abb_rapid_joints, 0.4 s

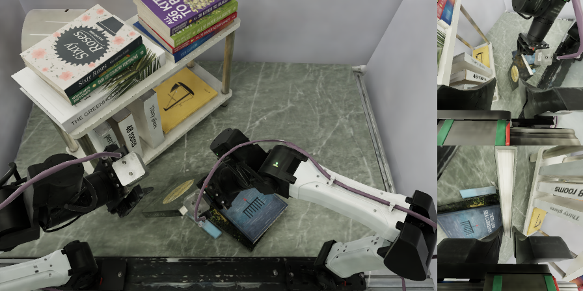R joints 58 77 65 -44 -9 -81, 192 -15 183, 17 55 -82, 59 61 53, 19. L joints -61 37 63 -48 -10 11, 129 132 320, 58 -72 -37, -81 -53 -24, 52. Camera -180 6 957, 52 -4 -86, -1 -100 4
T_ROB_R: MoveAbsJ [58.0,77.2,65.3,-43.7,-9.1,-80.6], vmax, fine, tool0;
T_ROB_R: g_MoveTo 19.0;
T_ROB_L: MoveAbsJ [-60.8,37.4,62.9,-48.2,-10.1,11.0], vmax, fine, tool0;
T_ROB_L: g_MoveTo 51.7;

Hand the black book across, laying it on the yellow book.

T_ROB_R: MoveAbsJ [39.2,74.8,71.2,-48.4,-32.4,-93.6], vmax, fine, tool0;
T_ROB_R: g_MoveTo 4.4;
T_ROB_L: MoveAbsJ [-66.1,39.5,61.1,-38.8,-15.9,23.9], vmax, fine, tool0;
T_ROB_L: g_MoveTo 51.5;
